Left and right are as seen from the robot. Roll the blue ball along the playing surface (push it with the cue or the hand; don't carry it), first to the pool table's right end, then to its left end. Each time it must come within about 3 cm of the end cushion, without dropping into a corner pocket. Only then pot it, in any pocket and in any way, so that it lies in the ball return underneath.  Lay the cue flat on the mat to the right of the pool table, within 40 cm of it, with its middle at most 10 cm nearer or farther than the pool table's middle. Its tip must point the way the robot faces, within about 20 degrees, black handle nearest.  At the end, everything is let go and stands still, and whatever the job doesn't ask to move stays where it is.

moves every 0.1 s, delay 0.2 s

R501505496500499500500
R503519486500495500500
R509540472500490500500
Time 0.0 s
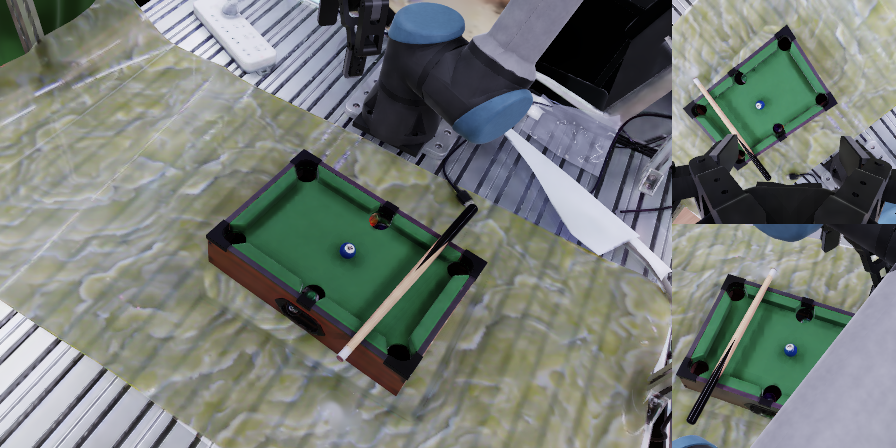C553 R515601386499600500469500595085

R519566457500483499500
R534591446500478499500
R552611441500473499500
R547591454501478499500
R561599459501476499500
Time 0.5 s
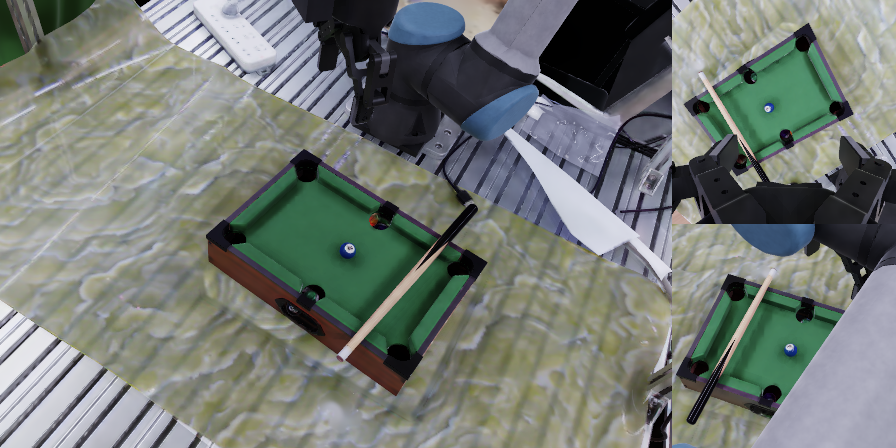C553 R518614376499600500458500591085

R572602468501474499500
R560582478501480499500
R569586486501478499500
R571582495500479499500
R569576501500480499500
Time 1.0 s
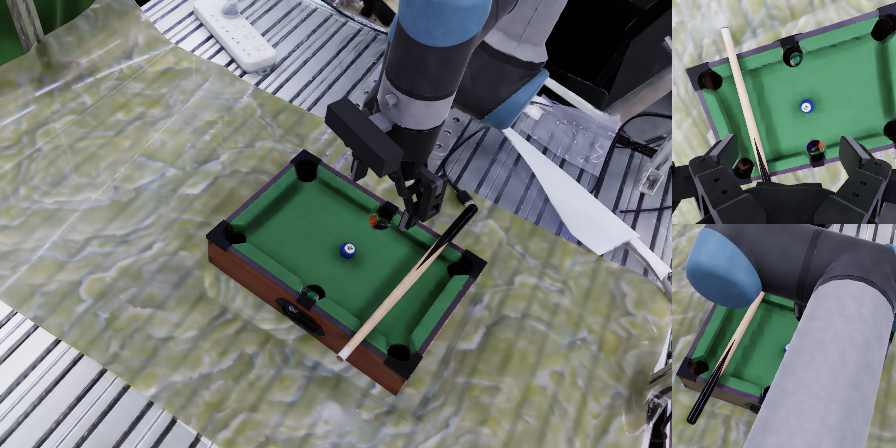C553 R535642363499600500437500578085

R559562505500484500500
R541543506501489500500
R526527506501493500500
R514515505501496500500
R507509504
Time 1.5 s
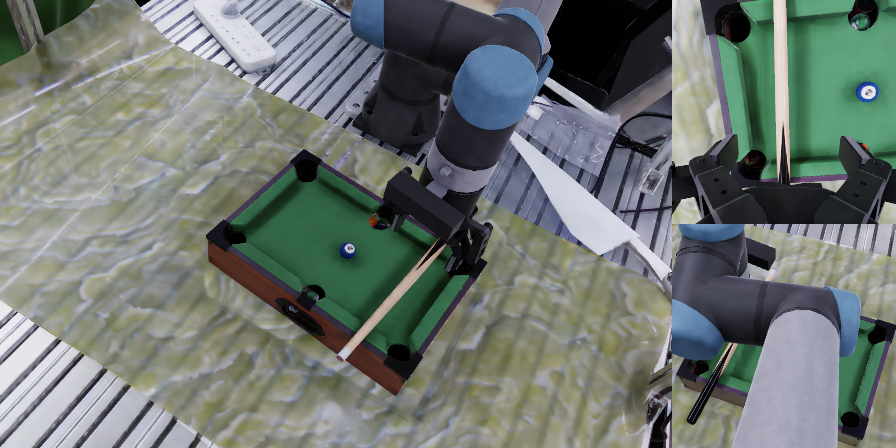C553 R553662362500600499424500565085

R504505503
R502504503
R502503503
R501502502
hold
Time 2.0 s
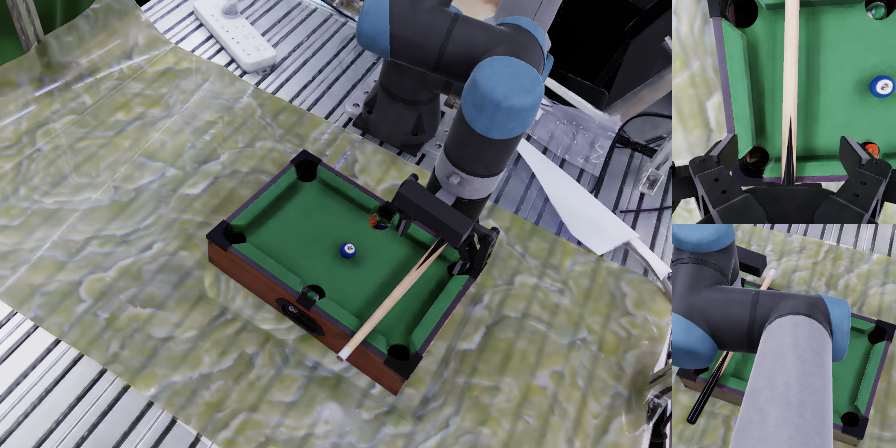C553 R555664363500600500422500563085

hold
hold
hold
R499505500500500500465
R499511500500501500465
R499517500500501500465
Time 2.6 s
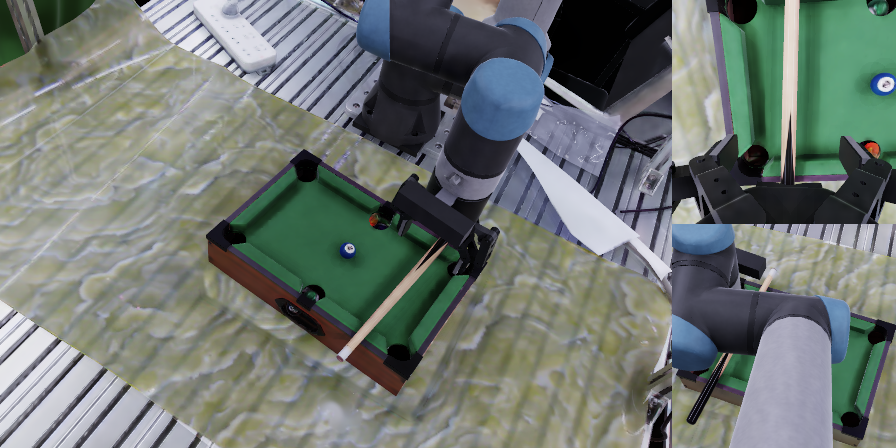C553 R555665364500600500422500563085

R499519500
R499521500500501500474
R499522500500501500489
R499519500
R499517500
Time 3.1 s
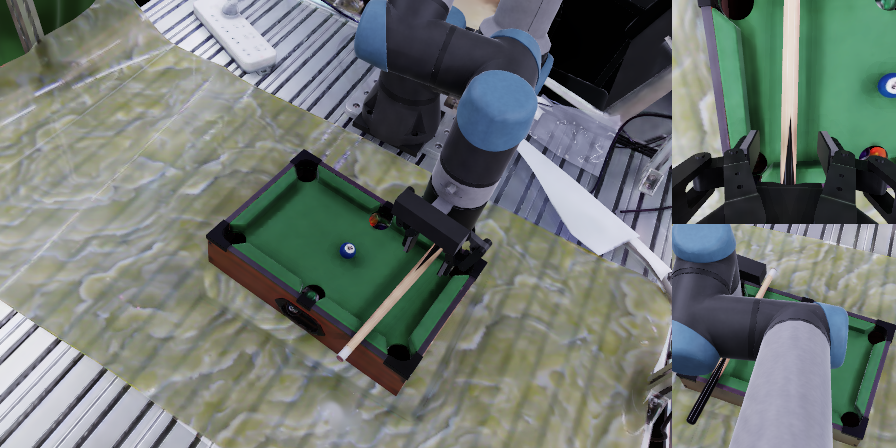C553 R555669364500600500423500563050

R499511500500500500460
R499507499500500500460
R499504499500500500460
R499502499
R499501500500500500460
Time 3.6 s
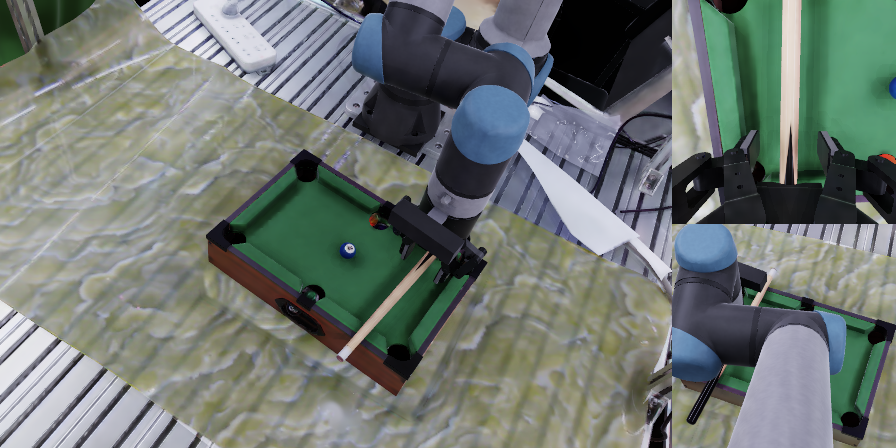C553 R555674364500600500423500563045

R499500500500500500474
R500500500500500500485
R500500500500501500485
R500500500500501500485
hold
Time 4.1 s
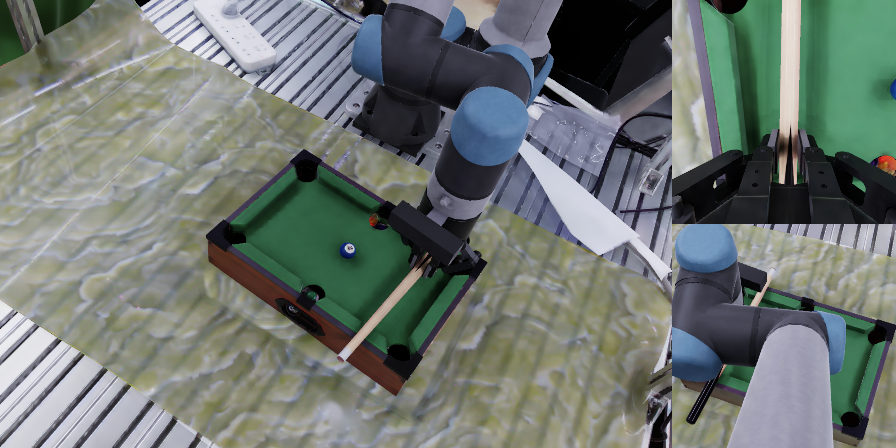C553 R555674363500600500423500563015

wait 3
R500494500
R500488500
R500475500
R499463499
R499453499
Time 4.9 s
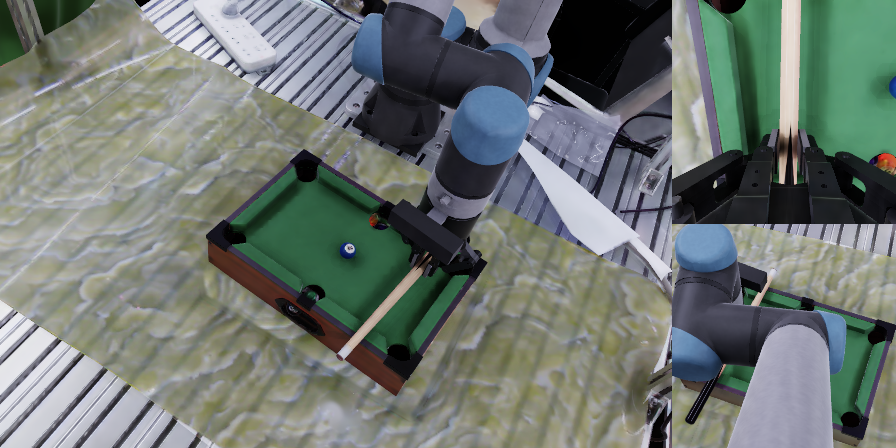C553 R555673364500600501423499564015

R499447499
R499457499
R499468499
R499480499
R499489499
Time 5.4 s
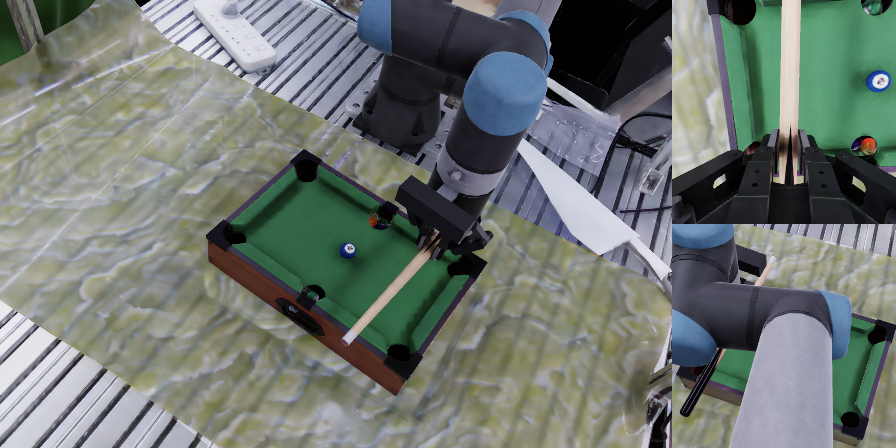C553 R555662364500600501423499564015

R499493498
R499495498
R499496498
R500498499
hold
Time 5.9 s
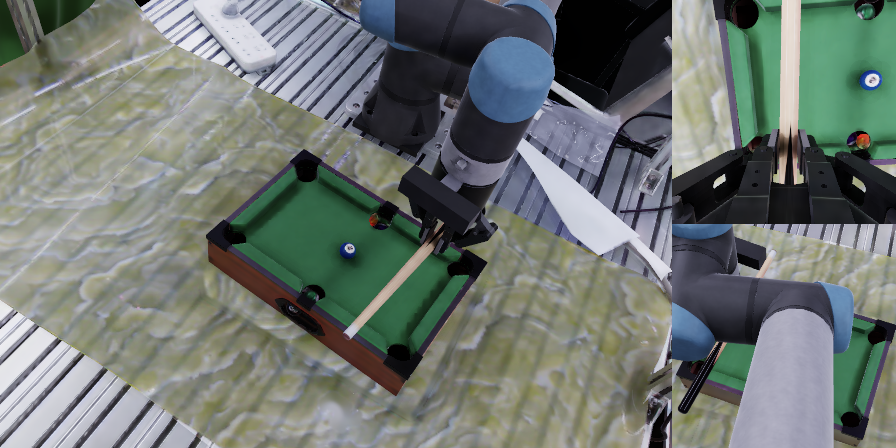C553 R555658364500600501423499564015

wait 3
R497501500
R487503500500499500490
R472506500
R454509501500497500490
R435512505500496499490
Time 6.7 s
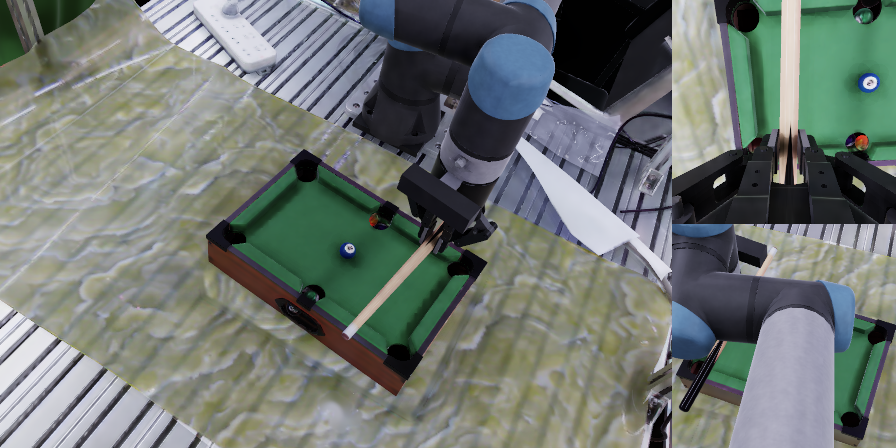C553 R554658363500600500423500564015

R418516511500495499490
R404518518500495499490
R394521528500495500490
R387522539500494500490
R385523550501494500490
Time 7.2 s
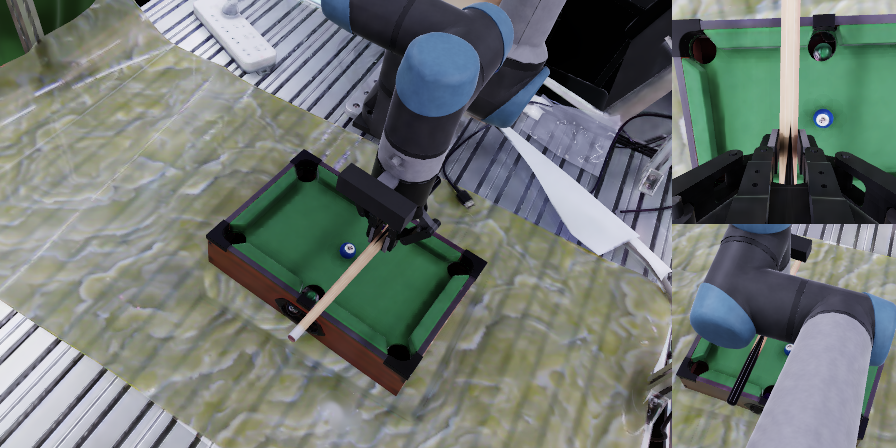C553 R534661365500600500420500560015

R387524561501494500490
R415519550501495499490
R421519557501495499490
R426518561500495499490
R428518568500495499490
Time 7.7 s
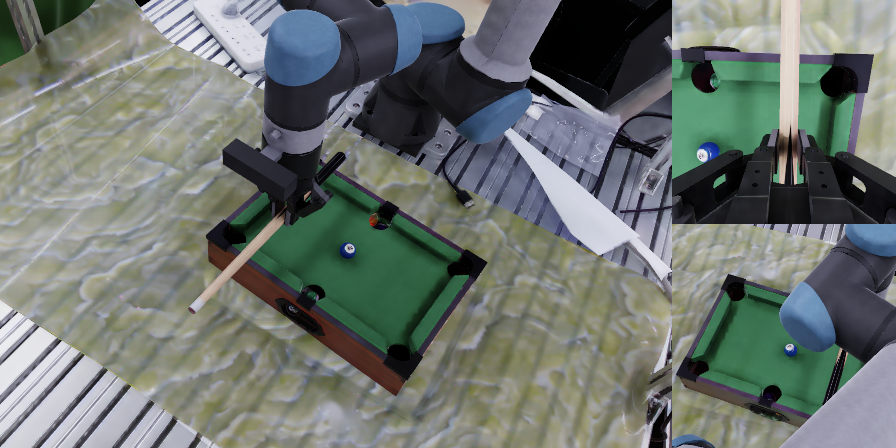C553 R501666378499600500417500556015

R433518571500495499490
R443517568500496500490
R455515559500496500490
R469512545
R481508530
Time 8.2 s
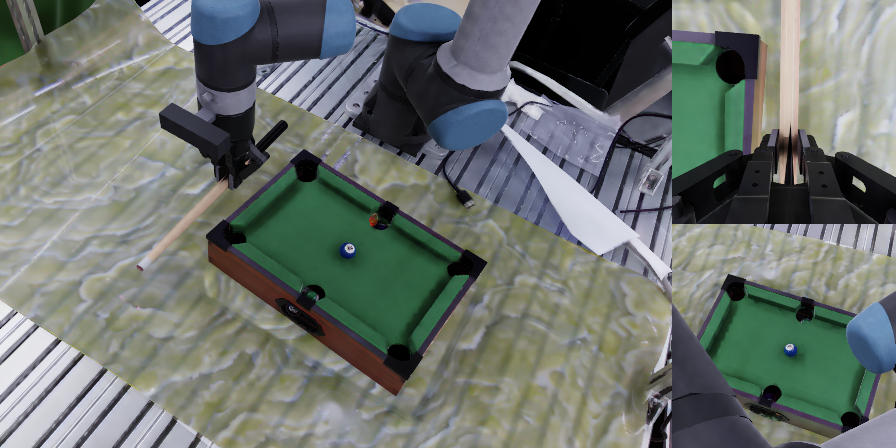C553 R480671397500600500414500551015

R490506518
R496504509
R499503505
R501503502
R501503501
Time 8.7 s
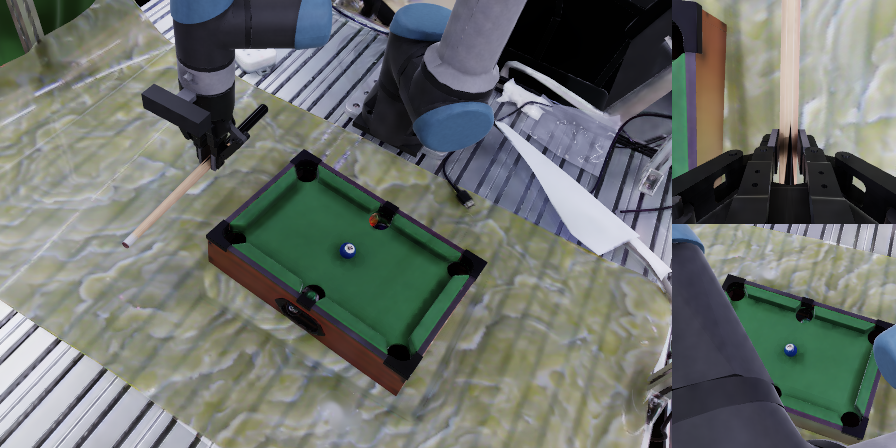C553 R474673406499600500413499549015

R501503501
R501502500
hold
hold
hold
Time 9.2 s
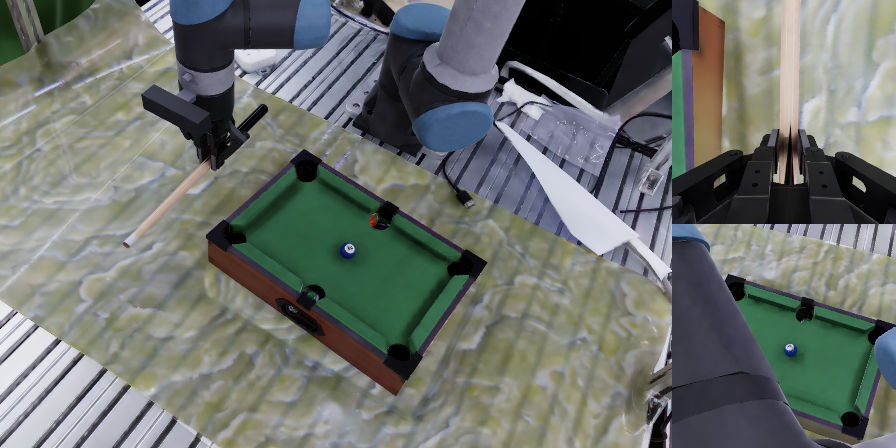C553 R474673406500600500413500549015

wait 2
R500505500
R500511500
R500517500
R500521500
R500524500
R500525500
R500525500
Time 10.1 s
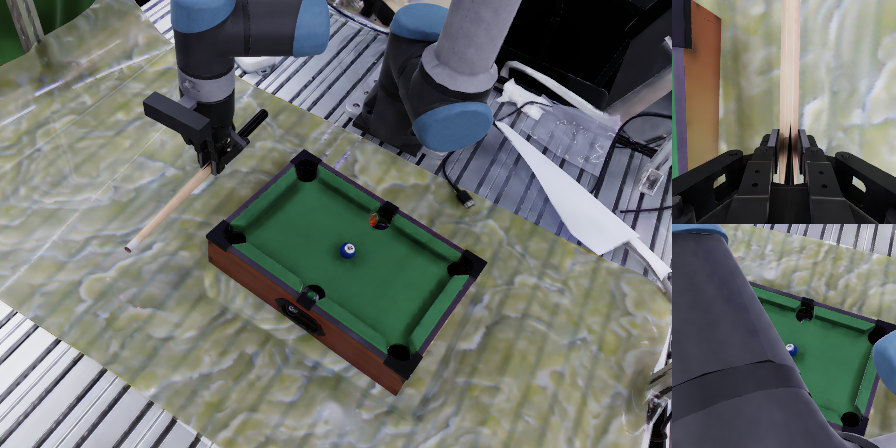C553 R474677406500600500413500550015

R500525500
R500520500
R500520500
R501520500
R501520500
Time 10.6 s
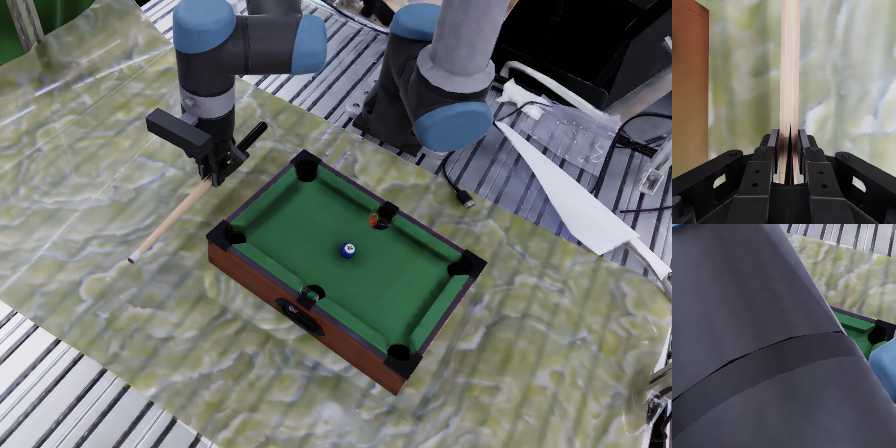C553 R474684406500600500413500550015

R500518500
R500516500
R500511500500500500523
R500507500500500500523
R500504500500500500523
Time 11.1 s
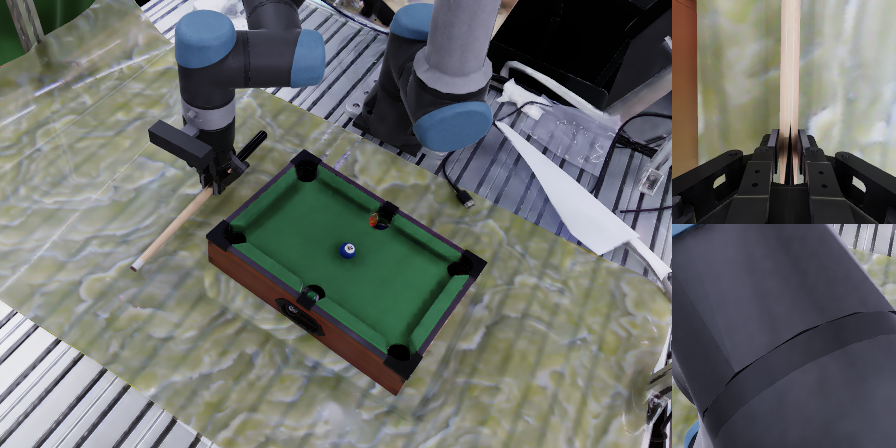C553 R474690406500600500413500550015

R500502500500500500523
R500501500500500500520
R500500500500500500505
hold
hold
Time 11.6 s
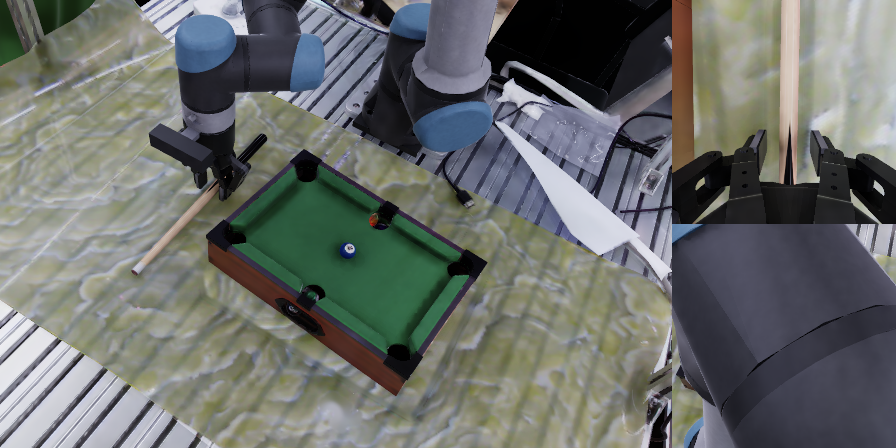C553 R474691406500600500413500550038

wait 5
R500488500
R500476500
R500455500500508500500
R499439500500515500500
R499434500500523500480
R499434500500528500480
